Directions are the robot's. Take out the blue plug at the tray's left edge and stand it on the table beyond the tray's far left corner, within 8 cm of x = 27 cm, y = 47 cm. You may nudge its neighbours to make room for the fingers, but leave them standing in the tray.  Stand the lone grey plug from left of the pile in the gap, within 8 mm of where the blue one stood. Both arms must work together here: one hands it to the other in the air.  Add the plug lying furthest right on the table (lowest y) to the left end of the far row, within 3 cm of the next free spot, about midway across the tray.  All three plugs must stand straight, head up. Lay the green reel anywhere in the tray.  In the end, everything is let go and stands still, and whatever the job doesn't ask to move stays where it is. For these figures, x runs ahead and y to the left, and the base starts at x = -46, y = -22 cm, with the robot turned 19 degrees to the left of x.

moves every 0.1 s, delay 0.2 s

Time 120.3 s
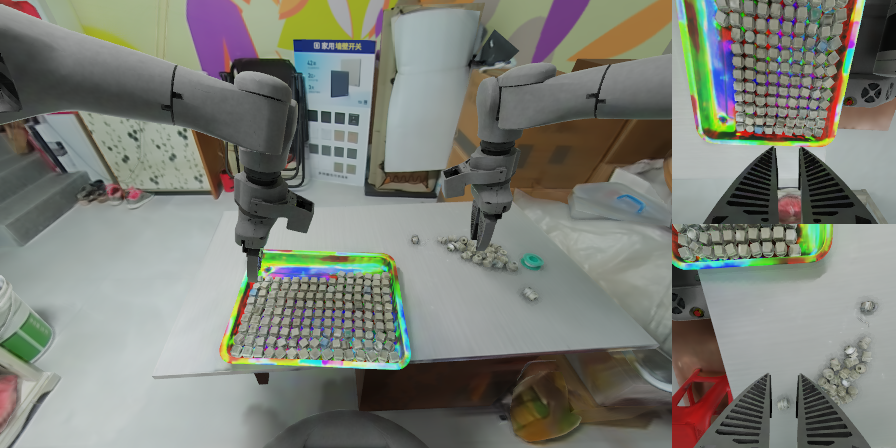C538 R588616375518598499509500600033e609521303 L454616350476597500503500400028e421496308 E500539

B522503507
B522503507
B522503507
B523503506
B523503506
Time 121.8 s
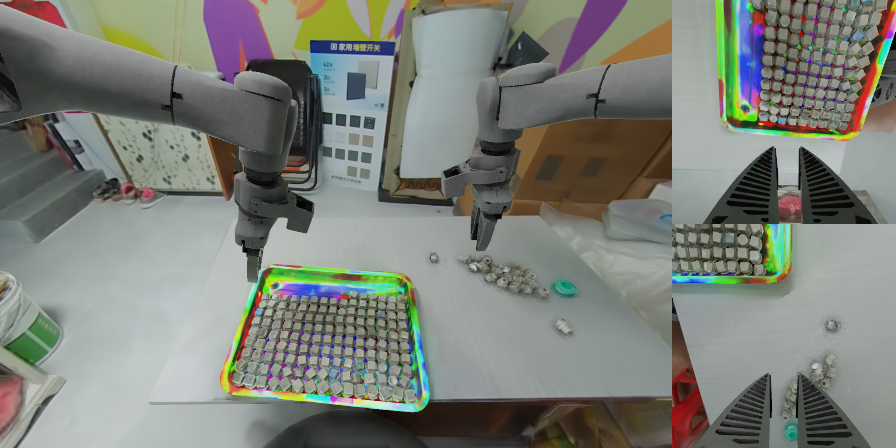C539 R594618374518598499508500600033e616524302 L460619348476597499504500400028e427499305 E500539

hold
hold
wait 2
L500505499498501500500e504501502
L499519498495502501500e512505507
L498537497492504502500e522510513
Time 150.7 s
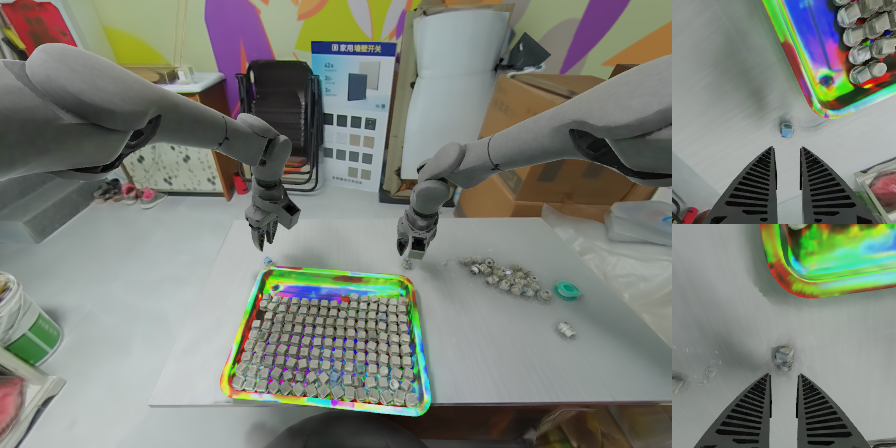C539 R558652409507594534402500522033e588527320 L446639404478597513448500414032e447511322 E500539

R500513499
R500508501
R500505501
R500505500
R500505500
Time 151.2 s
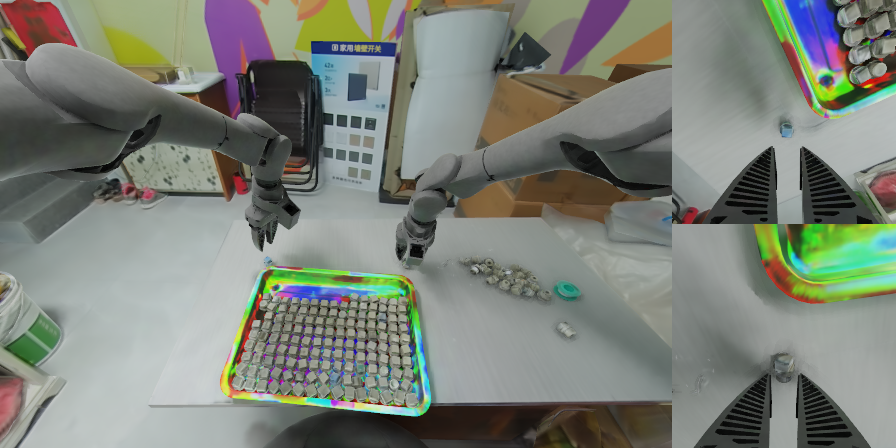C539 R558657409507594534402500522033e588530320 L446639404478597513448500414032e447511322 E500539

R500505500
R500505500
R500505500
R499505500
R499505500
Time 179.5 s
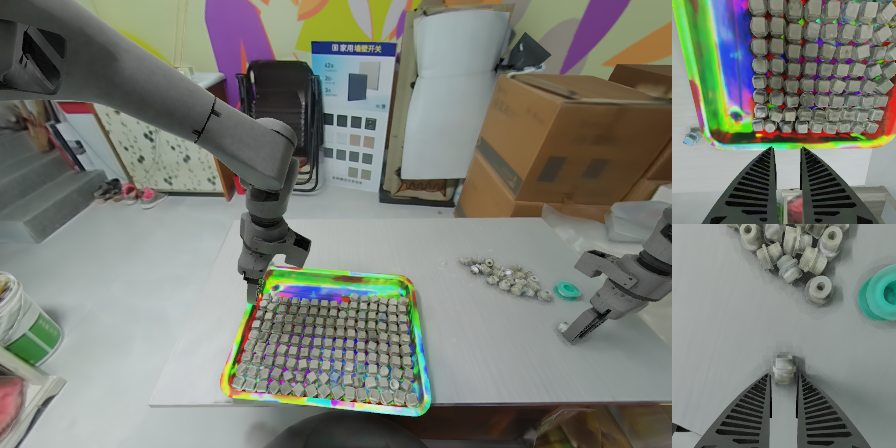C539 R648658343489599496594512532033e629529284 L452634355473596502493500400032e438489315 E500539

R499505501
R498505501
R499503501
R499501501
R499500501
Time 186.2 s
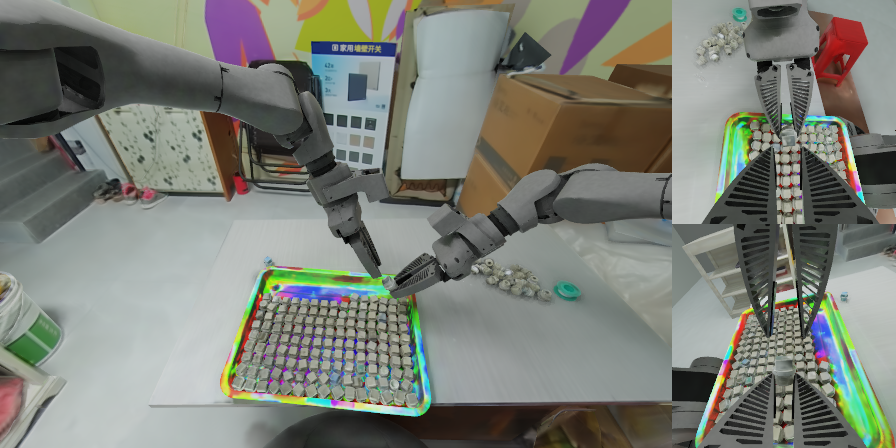C539 R533623351427567489507524597022e627536287 L524611355544587478488482402032e436496317 E500539

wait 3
L503503499498499500500
L505505498497497501500
L506507498497497501500
L505507500498497501500
L504506501498498501500
L504505500498498501500
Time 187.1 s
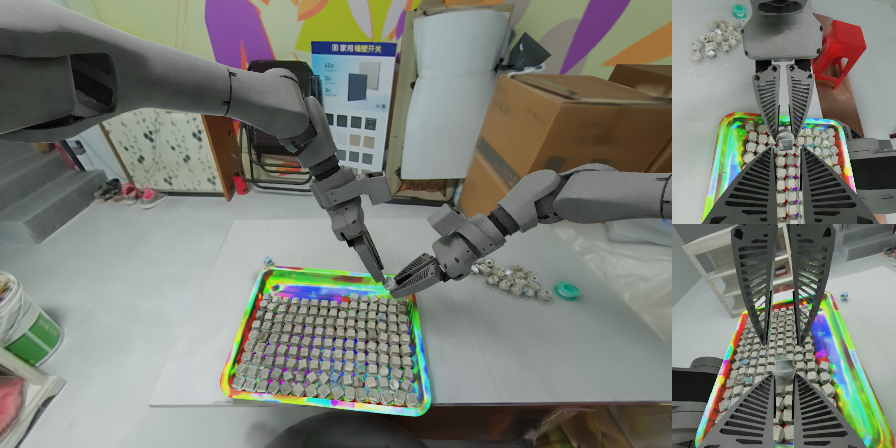C539 R533623351427567489507524597022e627536287 L525613353544586476491478403032e438497318 E500539

L504504499
L504504500499498501500
L503504501
L503504501
L502504501
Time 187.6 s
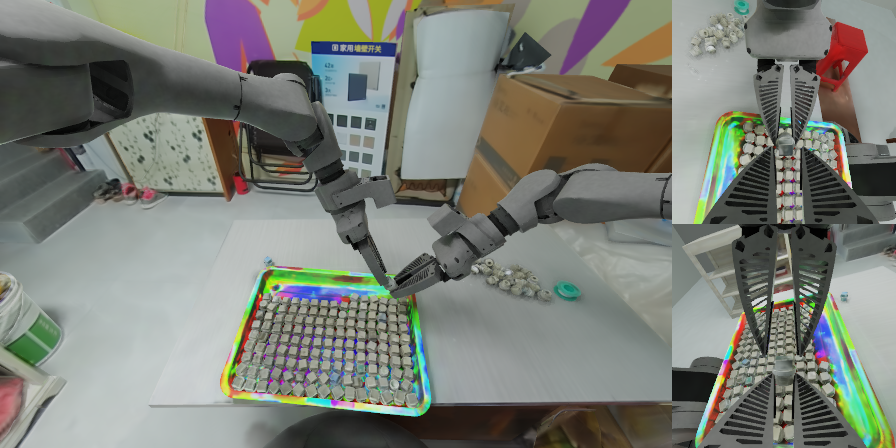C539 R533623351427567489507524597022e627536287 L527615353544586475495475403032e441499319 E500539

L502503501
L502503501
L502503501
L502503501
L502503502
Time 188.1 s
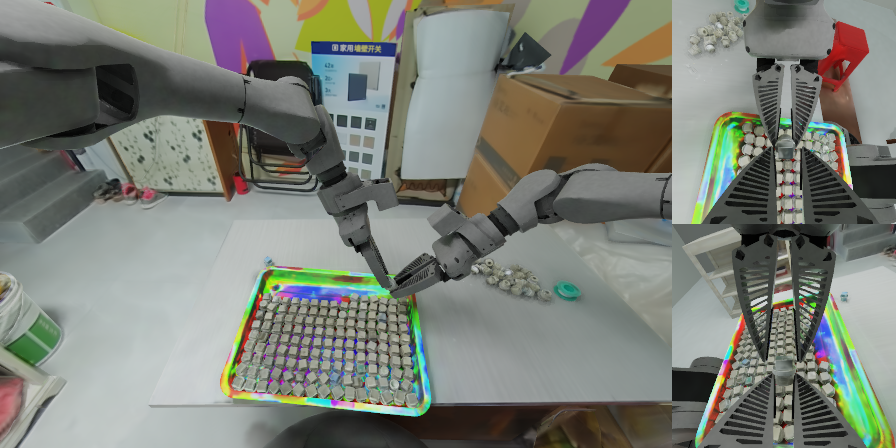C539 R533623351427567489507524597022e627536287 L528616352544586475495475403032e441499319 E500539

L502503502
L502503501
L502502501
L502502501
L502503501
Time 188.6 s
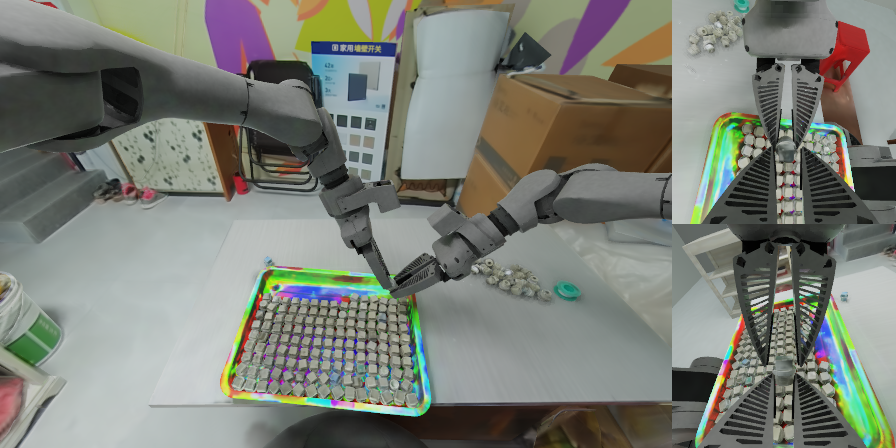C539 R533623351427567489507524597022e627536287 L529617352544586475495475403032e442500320 E500539

L502503501
L501502502
L500501502500500500495
L500501502500500500495
L500501501500500500492
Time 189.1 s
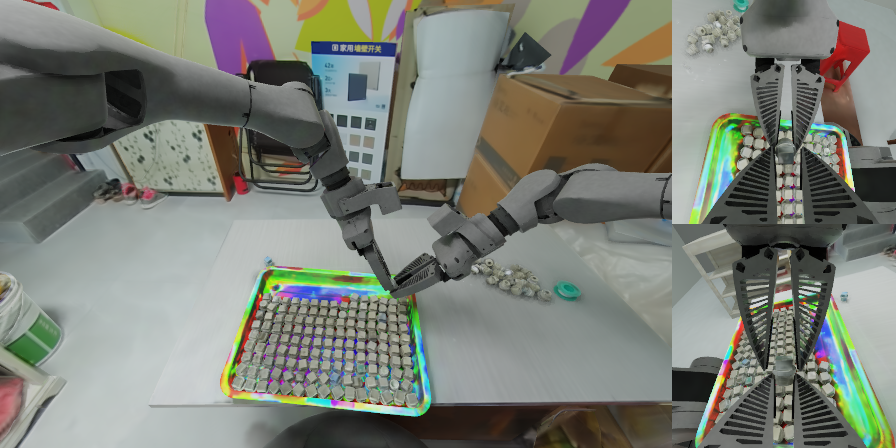C539 R533623351427567489507524597022e627536287 L530617352544586475495475403031e443501320 E500539

L500501501500500500492
L500501501500500500492
L500501501500500500492
L500501501500500500492
L500501500500500500493
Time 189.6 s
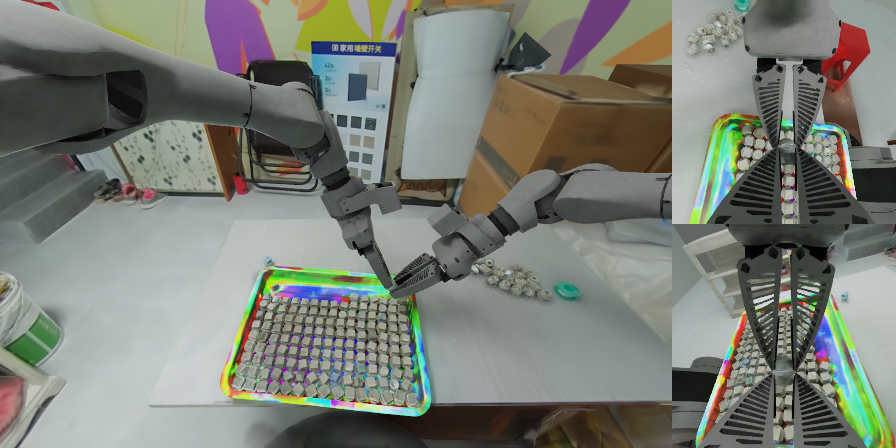C539 R533623351426567489507524597022e627536287 L530617352544586475495474403018e443501320 E500539

L500501500500500500495
L500501500500500500506
hold
hold
hold
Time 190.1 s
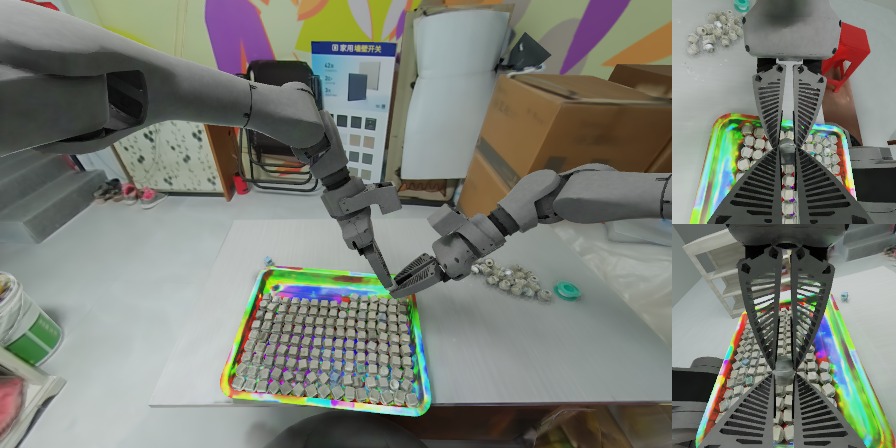C539 R533623351426567489507524597022e626536287 L530617352544586475495474403017e443501320 E500539

hold
R500501501500500500540
R500500501500500500540
R501500500500500500540
R501500500500500500520
R500501501500500500510
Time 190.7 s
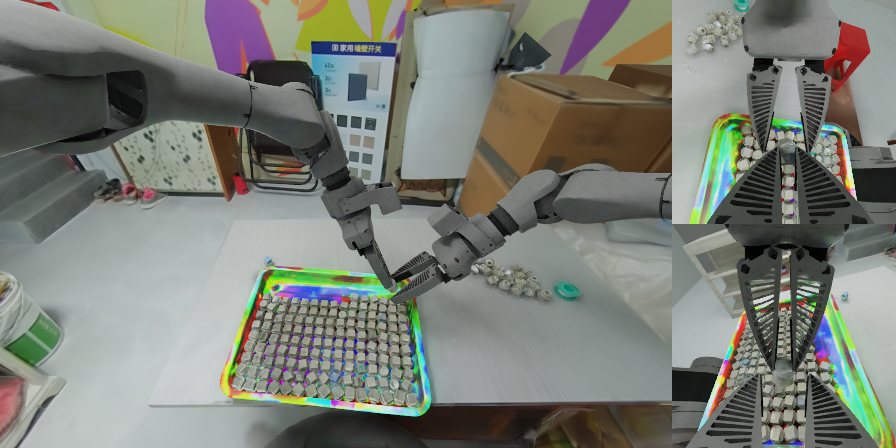C539 R532623351426567489507524597061e626536287 L530618352544586475495474403017e443501320 E500539

R500501500
hold
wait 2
R506496501
R511491502
R517485505
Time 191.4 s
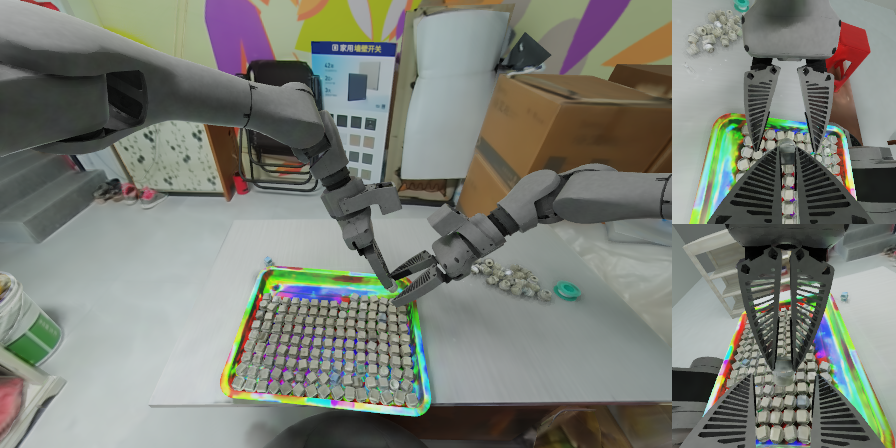C539 R533623350426567488506524597075e627536287 L530618352544586475495474403017e443501320 E500539

R520482506
R514489505
R506496504
R502500502
R502500502
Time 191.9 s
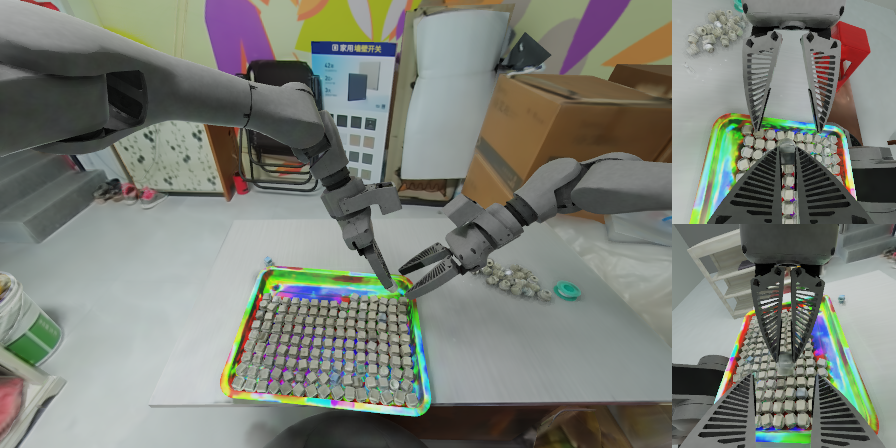C539 R539617351426566488506524597075e628534285 L530618352544586475495474403017e443501320 E500539

R502500502
hold
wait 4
L499502502501501500500e500500501
L495509507505504502500e503499501
L490517514511509505500e507497500
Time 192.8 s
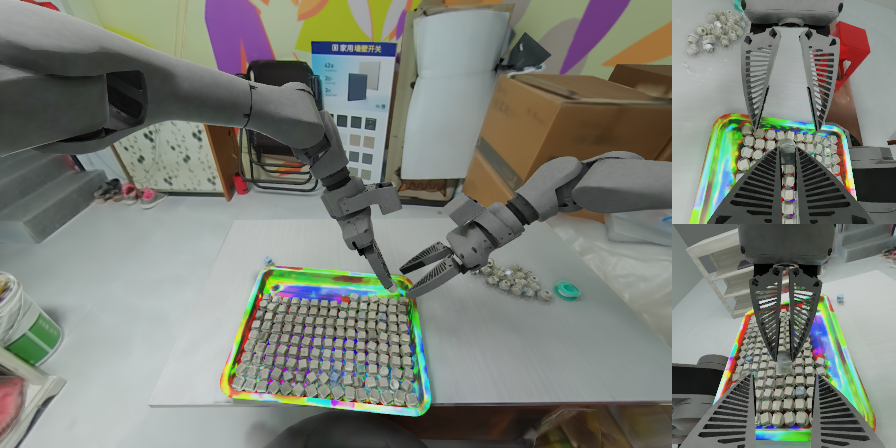C539 R539617352426567489507524597075e628534285 L530618352544586475495475403017e444500320 E500539

L487521520516515508500e512495500
L485522524520519509500e515493500
L485522527522523509500e517492499
L487520528523528510500e519491498
L490517527523532511500e522492498
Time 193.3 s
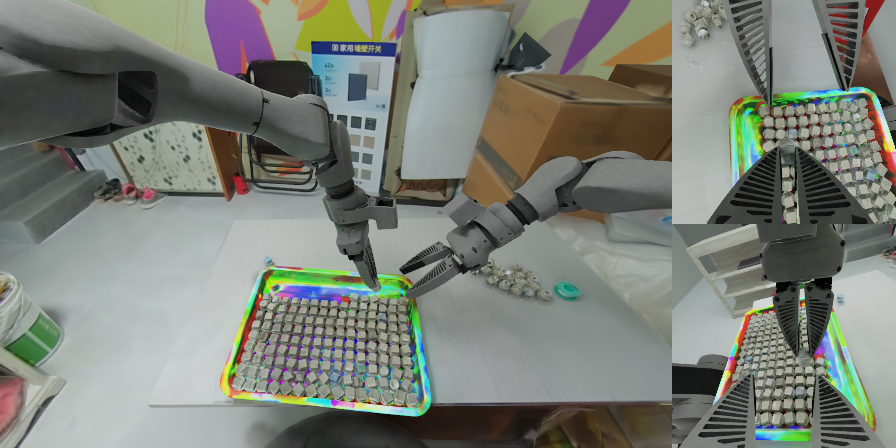C539 R539617352426567489507524597075e628534285 L521630363526596492470501404017e449499320 E500539

L492514522521535511500e522491497
L493512517519536511500e522491496
L494510511516537512500e522491495
L493510504513537512500e521492495
L491511499510535512500e519493495
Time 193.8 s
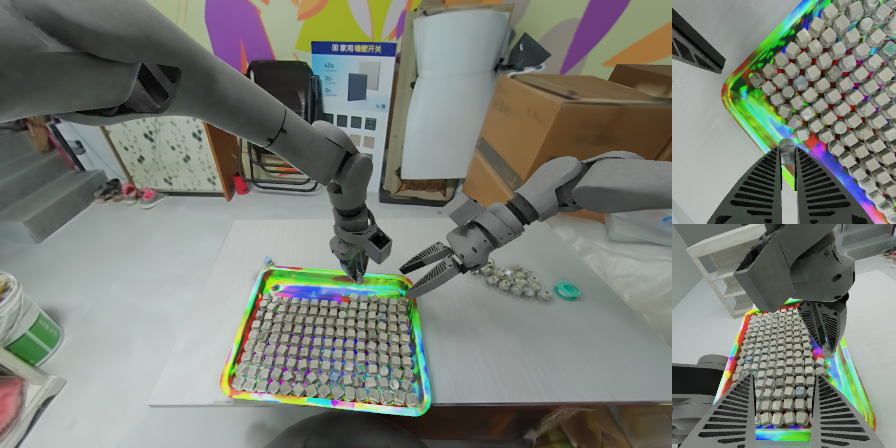C539 R539617352426567489507524597075e628534285 L515638374511598516424518438017e457496318 E500539

L488510495507532512500e517493495
L486509492505528511500e515494495
L485508492503522509500e512495496
L488505494502516507500e509496497
L493502497501510505500e506498498
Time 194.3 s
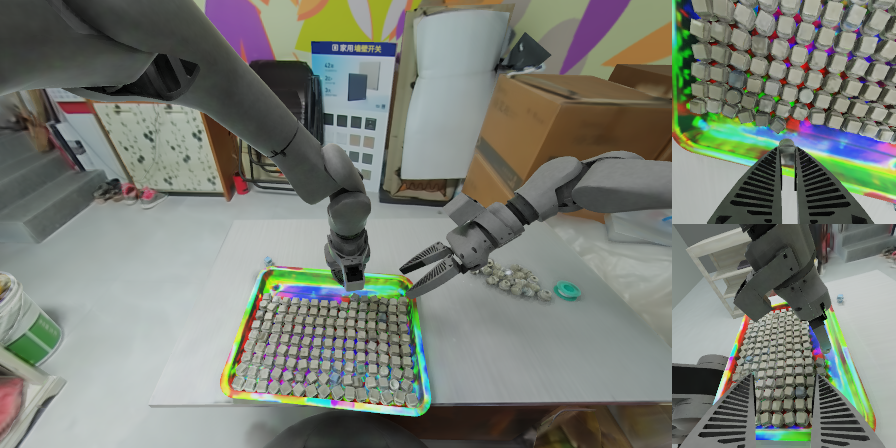C539 R539617352426567489507524597075e628534285 L508644373503596526401506490017e465493316 E500539

L498500499500505502500e503499499
hold
L500499503
L500499503
L500499503
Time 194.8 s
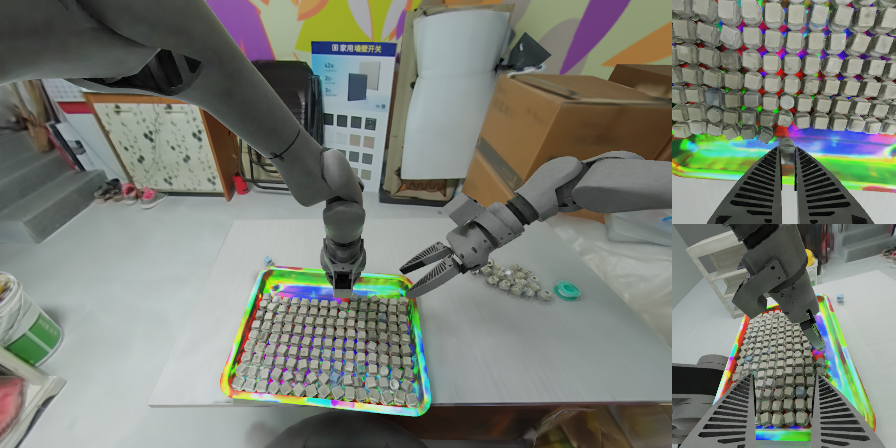C539 R539617352426567489507524597075e628534285 L505645370501596527400500502017e467492315 E500539

L500499503
hold
hold
hold
hold
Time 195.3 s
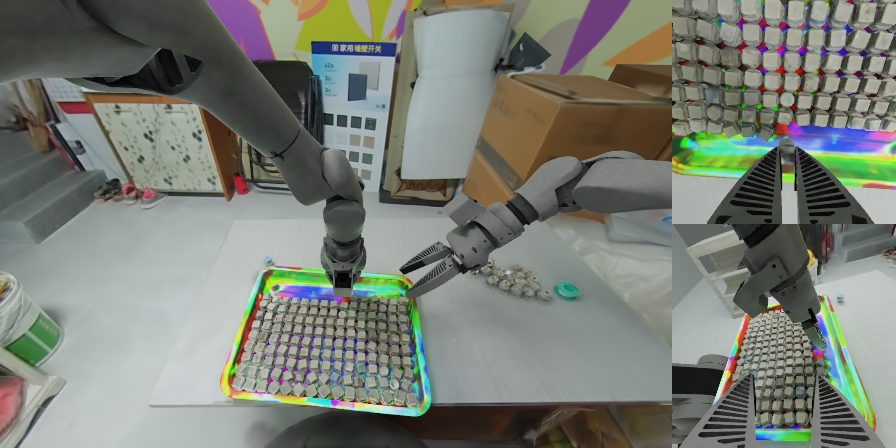C539 R539617352426567489507524597075e628534285 L505645371501596527400500503017e468493315 E500539

L499506498
L499513497
L500518495
L500517494
L500512497
L500507498
L501505500
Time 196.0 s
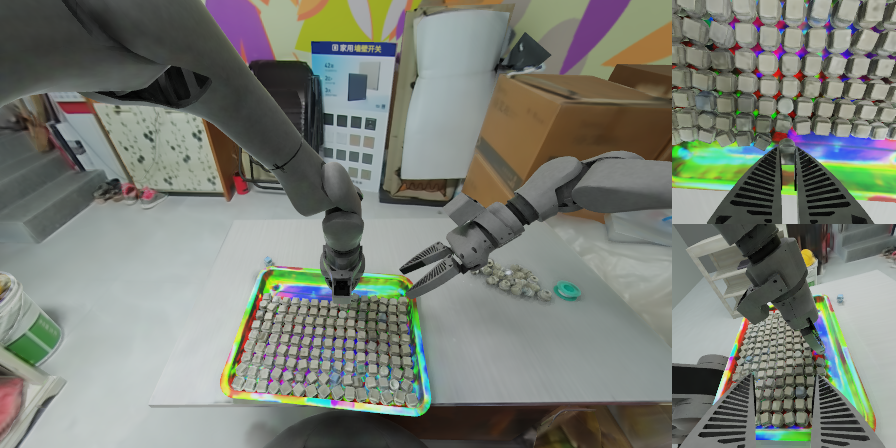C539 R539617352426567489507524597075e628534285 L505650370501596527400500503017e468495316 E500539

L501505501
L500505500
L500506500
L501505500
L501505500
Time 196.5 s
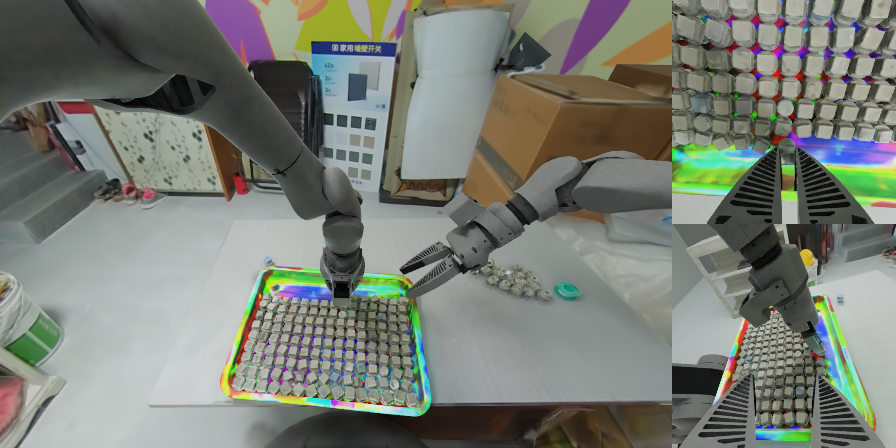C539 R539617352426567489507524597075e628534285 L505651370501596527400500503017e469497317 E500539

L500505500
L500506500
L501506499
L501505499
L500505500
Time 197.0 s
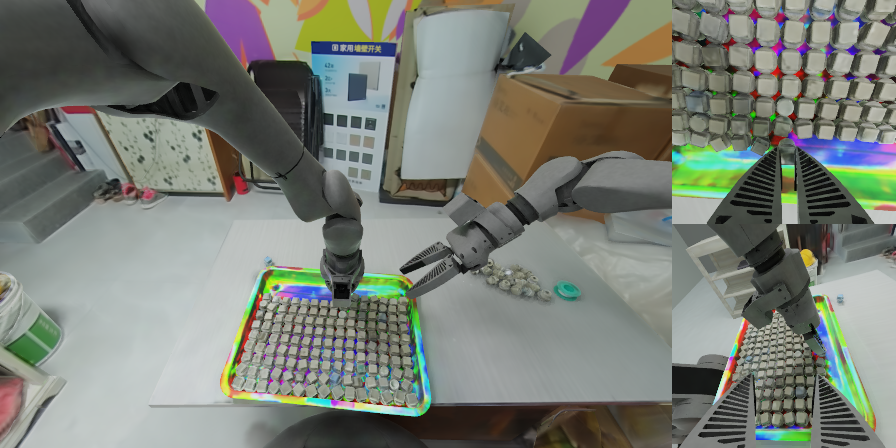C539 R539617352426567489507524597075e628534285 L505653371501596527400500503017e469498317 E500539

L500505500
L501506499
L501506499
L500505498
L500503497
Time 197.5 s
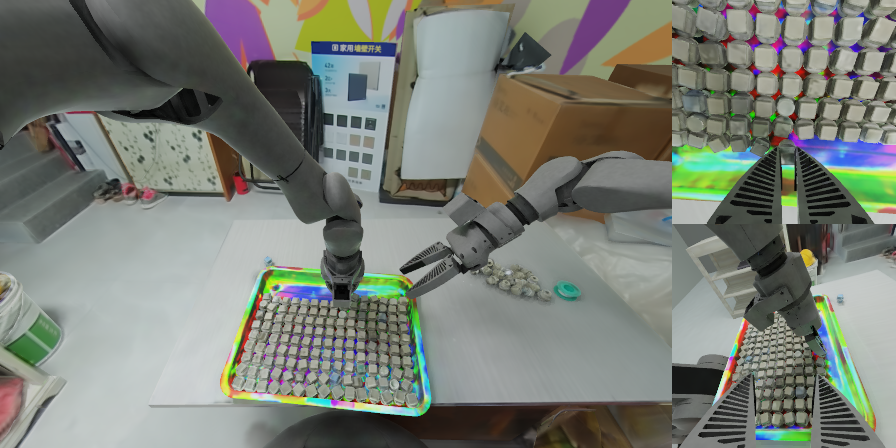C539 R539617352426567489507524597075e628534285 L505654372501596528400500503017e469499317 E500539

L500502497
L500502497
L500502496
L500502496
L500502497500499500514
L500502497500499500508
L500501498
hold
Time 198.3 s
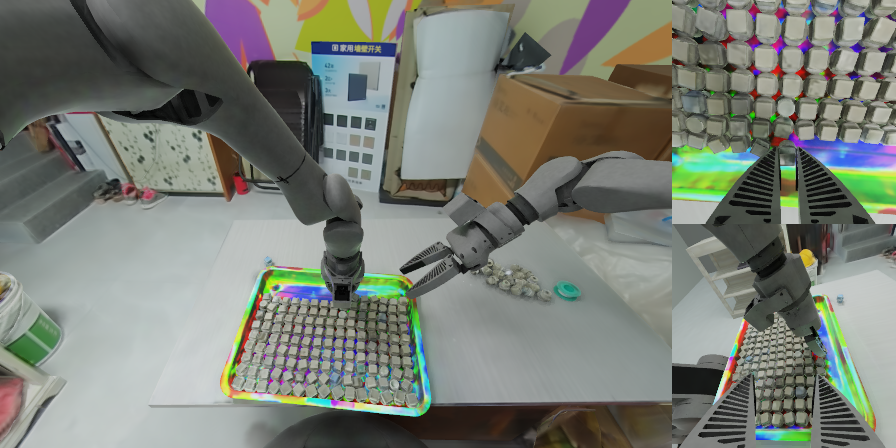C539 R539617352426567489507524597075e628534285 L505654371501596528400500503026e469499317 E500539

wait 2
L500495500
L500488501
L500477502
L499469502
L499457503
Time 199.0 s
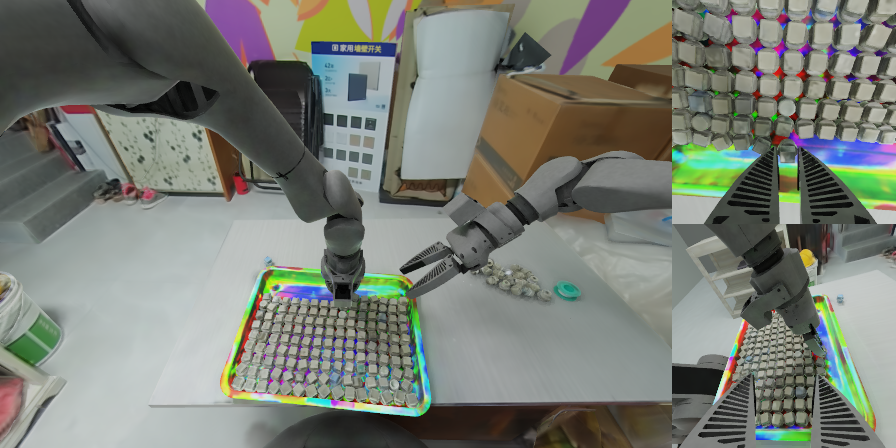C539 R539617352426567489507524597075e628534285 L505650371501596528400500502025e468495316 E500539

L499449503
L500466504
L499488504
hold
hold
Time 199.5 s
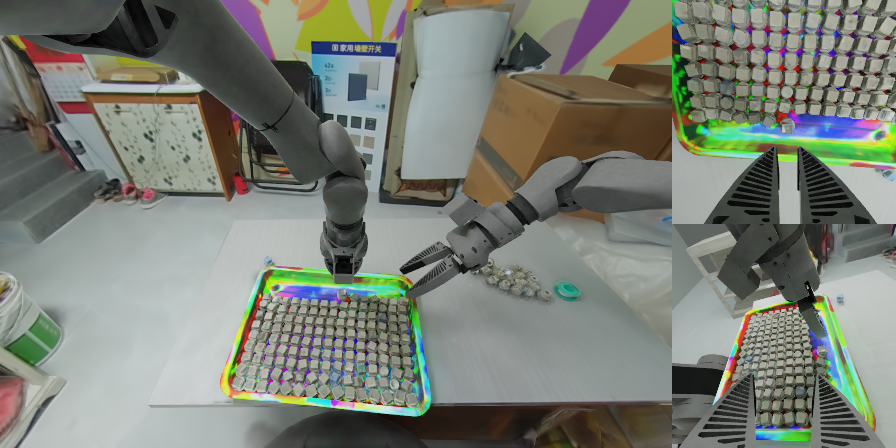C539 R539617352426567489507524597075e628534285 L505634372501596528400500502025e463483312 E500539

L500500500
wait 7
L465488521502499503500e487492499
L384460555506495509500e459476492
L403464547506495507500e465479493
L385453536504493507500e455475485
L384460519502494507500e456479484
L428472512502494504500e471486489
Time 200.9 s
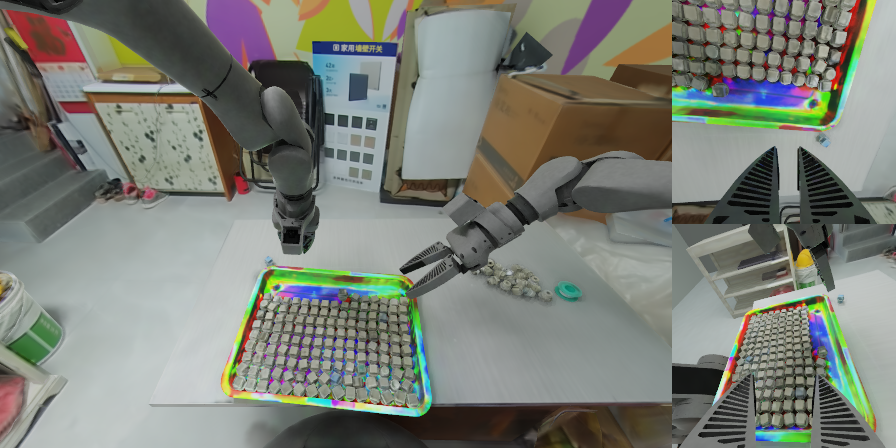C539 R539617352426567489507524597075e628534285 L464622387488594532401488496025e453477309 E500539

L489491503
hold
hold
hold
R502502502501500500500e500501500
